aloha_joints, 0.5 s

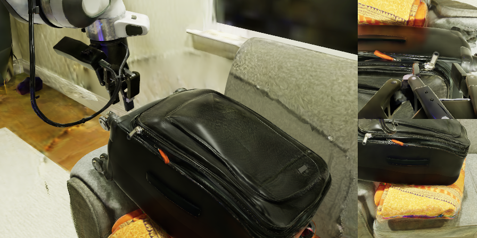R joints 4 10 11 -120 -5 137 16, 588 152 502, 14 0 -99, -3 100 0, 48. Camera 112 -534 907, 61 63 -48, 72 -69 0
[0.076, 0.172, 0.188, -2.087, -0.080, 2.395, 0.271, 0.55]

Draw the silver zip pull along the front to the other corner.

[0.082, 0.247, 0.186, -2.060, -0.105, 2.459, 0.290, 0.55]
